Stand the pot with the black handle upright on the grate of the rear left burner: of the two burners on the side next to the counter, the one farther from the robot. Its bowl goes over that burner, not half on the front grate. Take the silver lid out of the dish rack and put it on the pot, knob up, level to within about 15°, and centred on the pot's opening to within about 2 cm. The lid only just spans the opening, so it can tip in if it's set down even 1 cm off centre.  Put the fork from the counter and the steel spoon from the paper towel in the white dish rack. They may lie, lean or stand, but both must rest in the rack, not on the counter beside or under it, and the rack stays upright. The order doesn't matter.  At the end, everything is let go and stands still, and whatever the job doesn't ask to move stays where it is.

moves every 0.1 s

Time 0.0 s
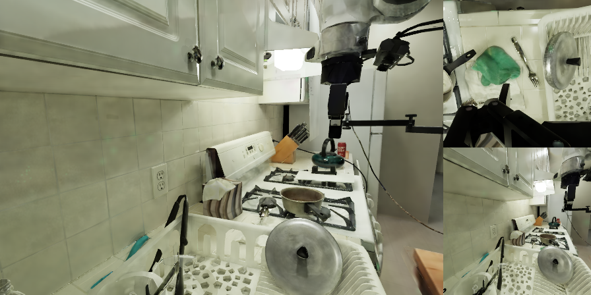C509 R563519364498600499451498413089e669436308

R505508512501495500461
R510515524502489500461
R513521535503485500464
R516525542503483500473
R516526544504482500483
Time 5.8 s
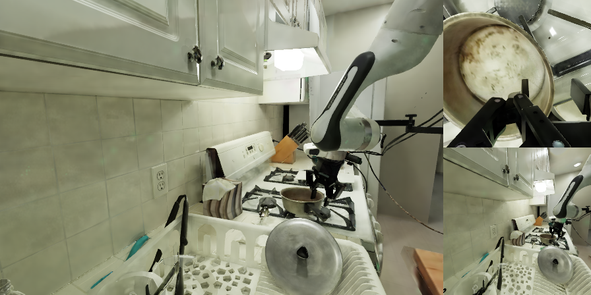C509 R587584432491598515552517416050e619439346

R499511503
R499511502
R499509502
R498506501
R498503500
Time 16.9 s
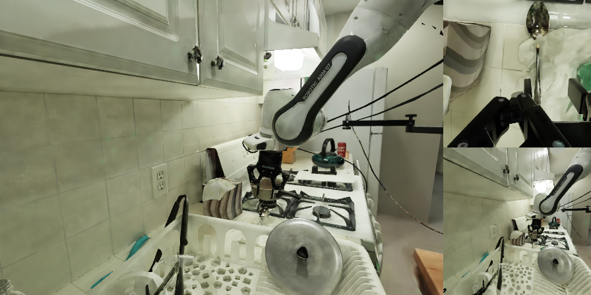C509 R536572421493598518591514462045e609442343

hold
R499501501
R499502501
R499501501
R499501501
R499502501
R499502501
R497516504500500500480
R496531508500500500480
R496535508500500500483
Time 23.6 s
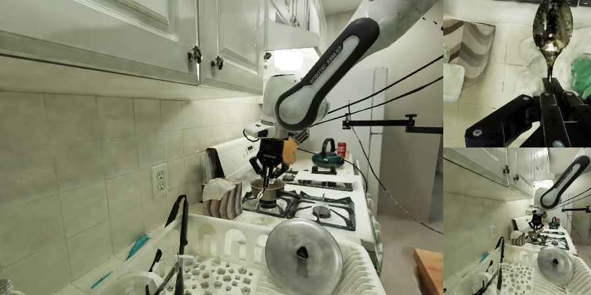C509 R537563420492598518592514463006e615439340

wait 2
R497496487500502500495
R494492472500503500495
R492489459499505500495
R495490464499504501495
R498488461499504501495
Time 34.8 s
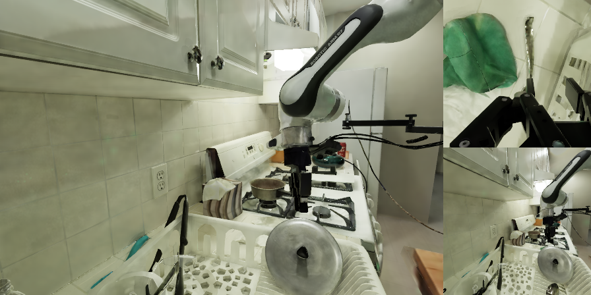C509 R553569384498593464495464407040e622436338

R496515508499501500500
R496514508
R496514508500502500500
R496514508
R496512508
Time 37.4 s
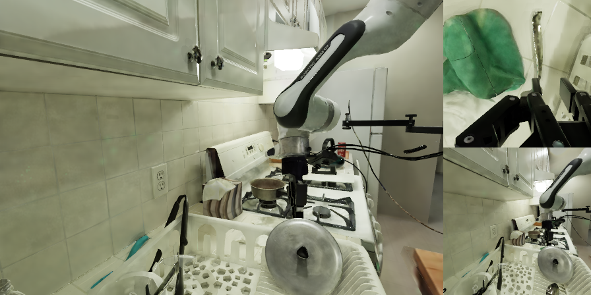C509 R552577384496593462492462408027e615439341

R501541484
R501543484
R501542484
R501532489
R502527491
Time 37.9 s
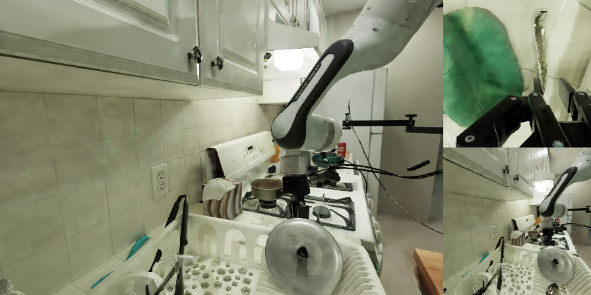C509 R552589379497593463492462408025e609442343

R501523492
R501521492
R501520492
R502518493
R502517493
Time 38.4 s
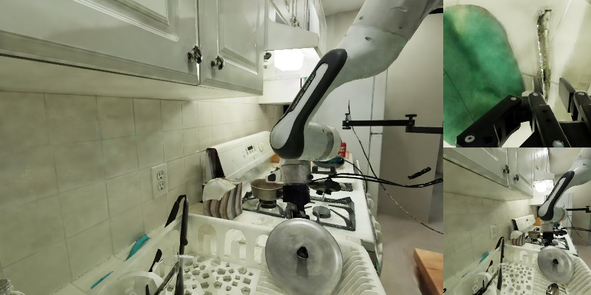C509 R551594378497593463492462408025e605444343

R502516494
R502516494
R502516494
R502513495
R503510496
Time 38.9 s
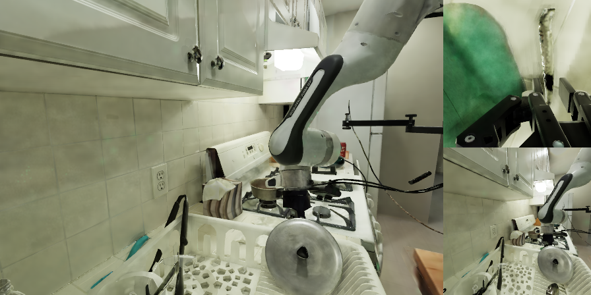C509 R551597376497593463492463408025e603445344

R503508497
R502506497
R502506497
R502506497
R502506497
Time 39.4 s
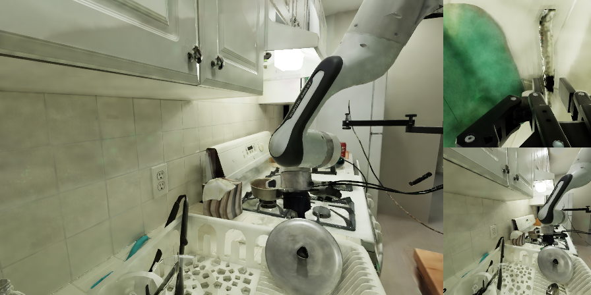C509 R551598376497593463492463407025e603446344

R502504498
R502502500
hold
hold
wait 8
R501501500500499500474
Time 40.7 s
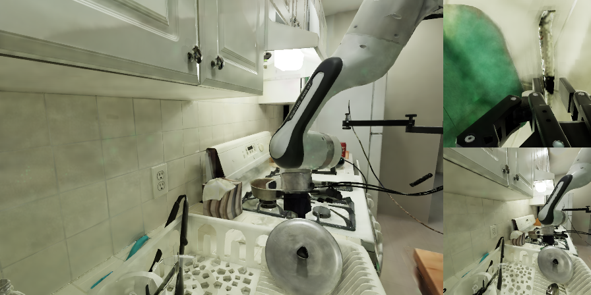C509 R551599376497593463493463407024e603446344

R501500500500499500474
R501501500499500500478
R501500501499500500487
R501500501500500500488
R501499501500500500488
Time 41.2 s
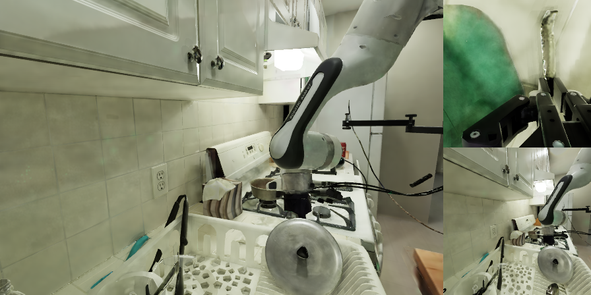C509 R552599375497593463493463407012e603446344

R501493503500500500488
R501486506
R502465515
R502443523
R501424527
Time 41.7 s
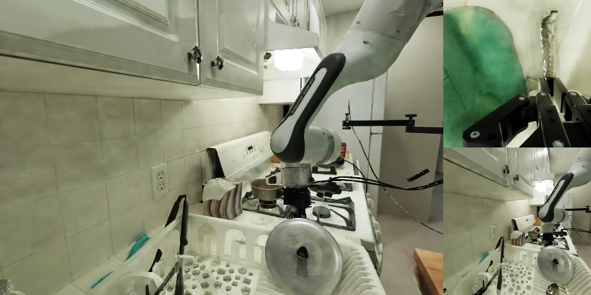C509 R552594380497593464494464407012e606444344

R501411528
R502430518
R504431517498502498490
R506432517498502497490
R505448513498501496490
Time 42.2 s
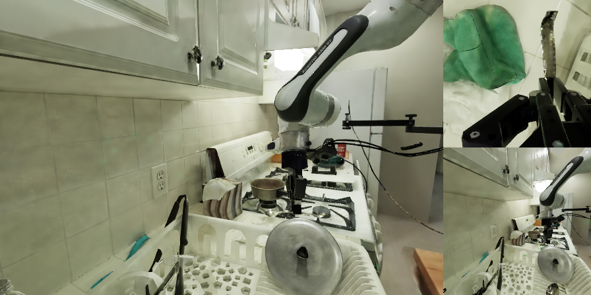C509 R552570389495593463495463407012e618438341

R504463509499501496490
R505479503499501496490
R505489499499501496490
R505492498499502495490
R505492499499502496490
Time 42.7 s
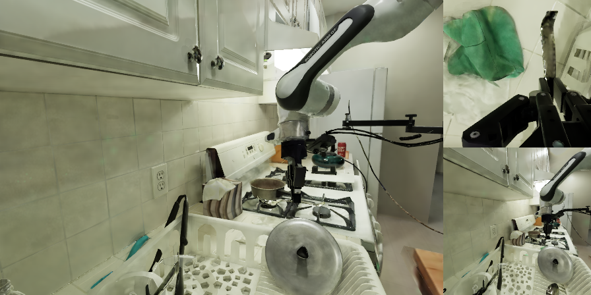C509 R552565390496593463495463407012e621436340

R503492500500501497490
R501492500
R500494499
R500496498
R500499498
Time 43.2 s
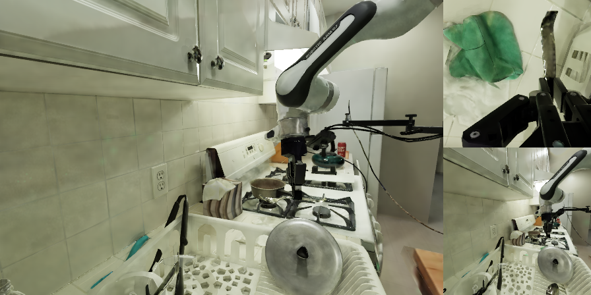C509 R553563390497593463493463407012e622436340

hold
hold
hold
hold
hold
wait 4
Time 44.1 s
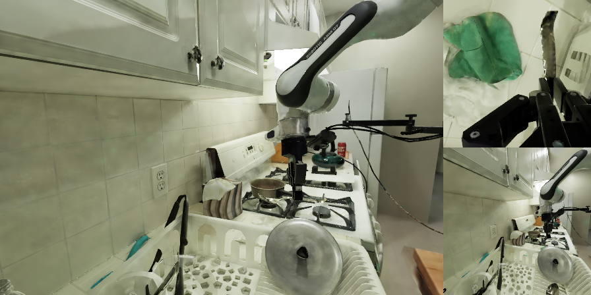C509 R553563390497593463493463408012e622436339

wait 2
R491496491503493502490
R483492480505485503490
R475489470508478505490
R471487464509475507490
R471488462510473508490
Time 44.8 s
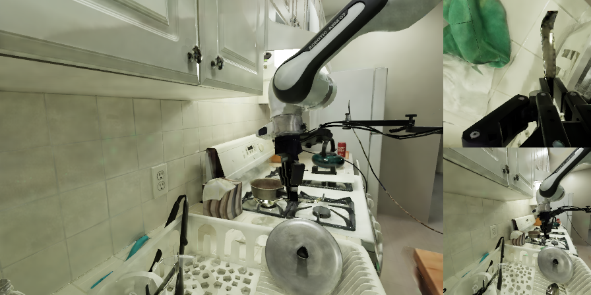C509 R546560382502595469512469406012e623435336

R474489463510473508490
R475491465509473508490
R475493466509473508490
R474495466509473508490
R474497466509472508490
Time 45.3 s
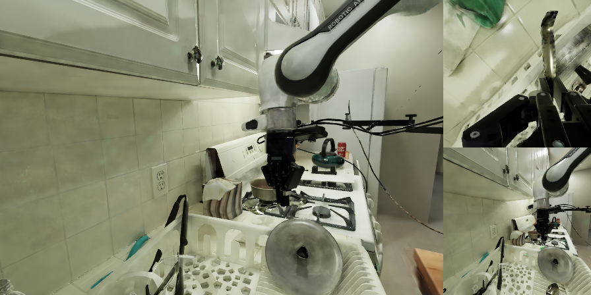C509 R536557368503598480544481412012e626434331

R473498465509472507490
R472499464509472507490
R471501464509473507490
R471502464509473507490
R471506465509472507490
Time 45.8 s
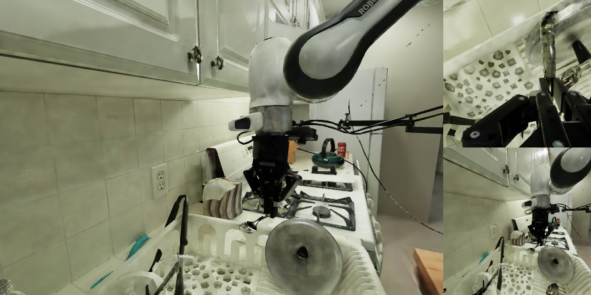C509 R525556354500600493571495430012e625433328

R471509466509472507490
R471514470509472507490
R471519473509472506490
R471530478506479505490
R472539482504485503490
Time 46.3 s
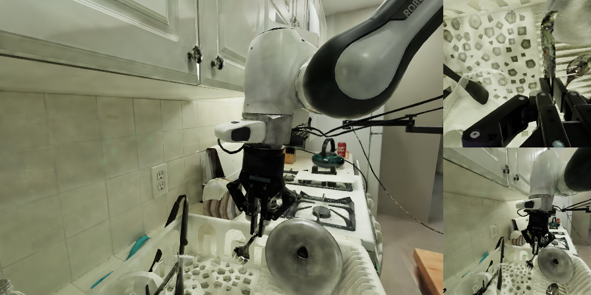C509 R516560342494600503589507455012e621434325

R473543486502491502490
R474549492501494501490
R474551496500496500490
R474551499
R476542500
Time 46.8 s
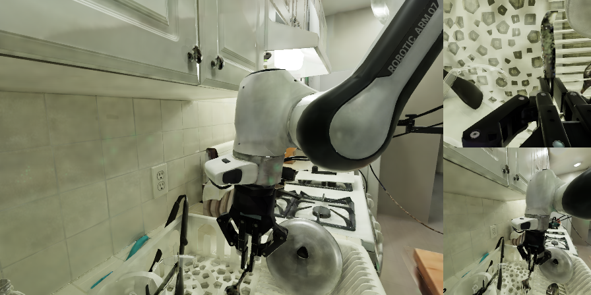C509 R512576339493600504591508460012e609439326

R478538501
R480533501
R482530502
R484527502
R486524502
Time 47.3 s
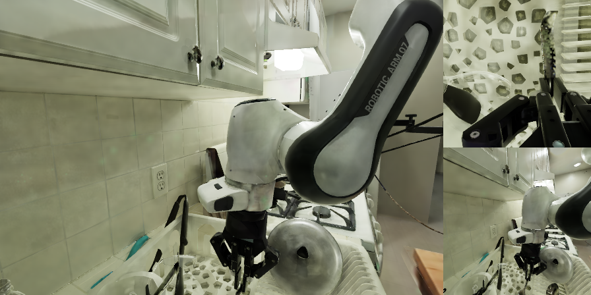C509 R509586339493600504591508460012e600444327

R487521502
R488518503
R488517503
R488516503
R488516503
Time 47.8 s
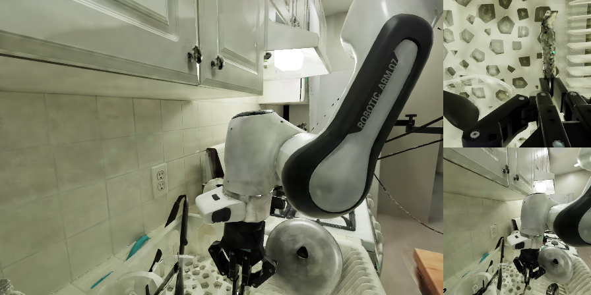C509 R508590339493600504591508460012e597446327

R489514503
R490512503
R491509503
R491508503
R491507503
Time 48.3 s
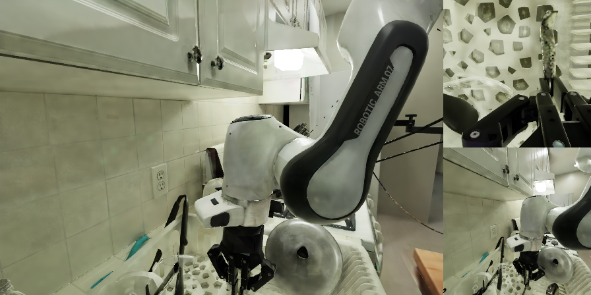C509 R507592339493600504591508460012e595447327

R491507503
R492507503
R495505503
R497503501
hold
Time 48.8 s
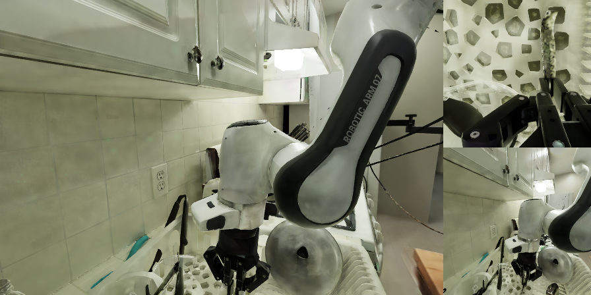C509 R505594341493600504592508461012e593449328

R500499497
R501498497
R501498498
R502498499
R502498500
R502498500
R502498500
R502498499
R502498499
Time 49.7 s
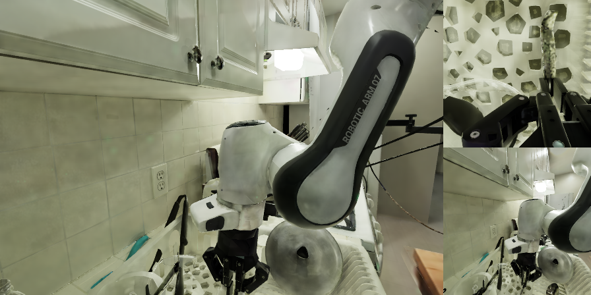C509 R505594340493600503592508461012e593449328

R502498499500500500523
R502498499500500500523
R502498499500500500522
R502499499500500500514
R506478499501501500505
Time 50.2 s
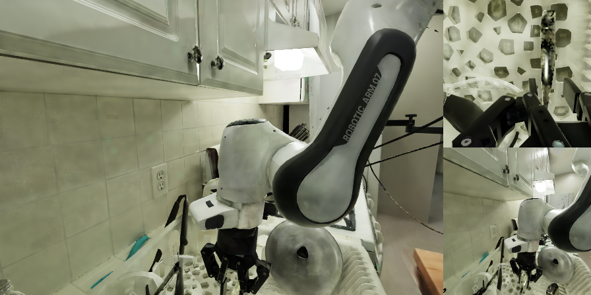C509 R504593340492600503592509461035e594448327

R509457498
R516438497506507502500
R524427497511513503500
R532429496515518503500
R538436495516520504500
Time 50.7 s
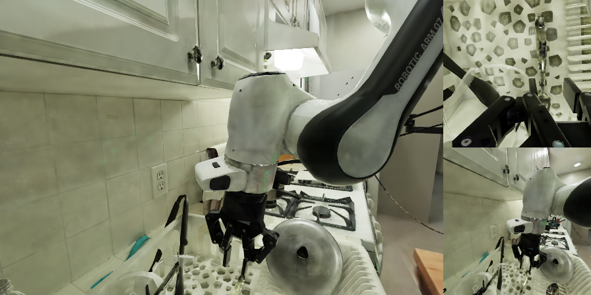C509 R507572339488598514587517454035e608439324

R545447496517521504500
R550456499517522505500
R554467501516520505500
R554475501515518505500
R550481501513516505500
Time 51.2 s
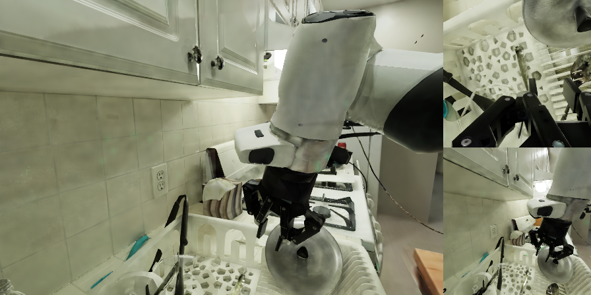C509 R523559337489593534574530440035e628433323

R537486502510512504500
R530489502509510504500
R525491503508509503500
R523493503508508503500
R520493503508507503500
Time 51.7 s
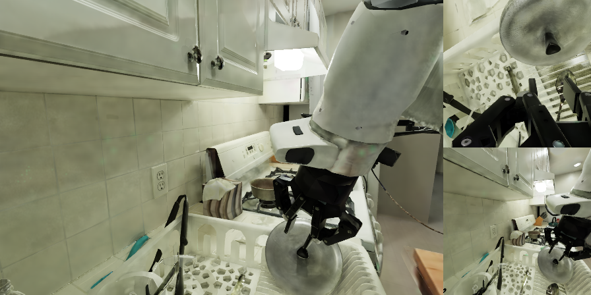C509 R534557335490590542566537435035e638431323

R517493503507506503500
R514493504507505502500
R511492504506505502500
R510492504506505502500
R509493504506505503500
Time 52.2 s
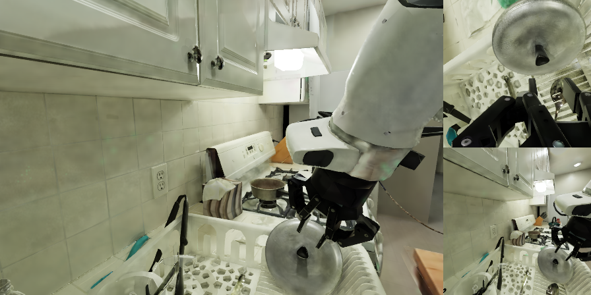C509 R540556335492589545563540433035e642431322

R508493504506504503500
R506494504505503502500
R503494504505502502500
R500493504504502502500
R499494504504502502500
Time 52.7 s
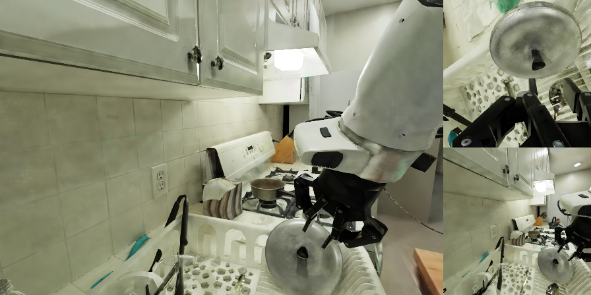C509 R542556335492588547562541433035e643431322

R499494504504502502500
R499494504504502501500
R499495503503501501500
R498496502
R497497501
